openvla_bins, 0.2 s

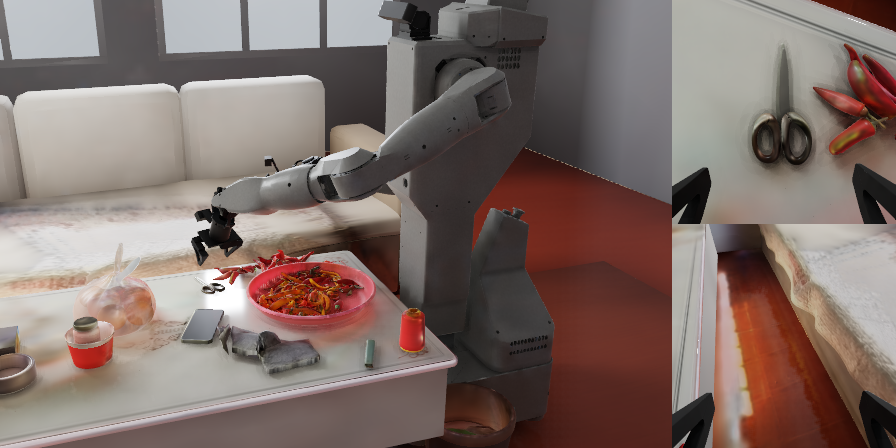R -262 -93 2301, -91 42 7, -9 -34 94, 89. L -351 96 2001, -29 73 62, 76 -22 61, 88. Camera 886, 0 -94 -34

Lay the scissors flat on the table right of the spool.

128 128 128 128 128 128 253 119 128 136 128 131 130 252
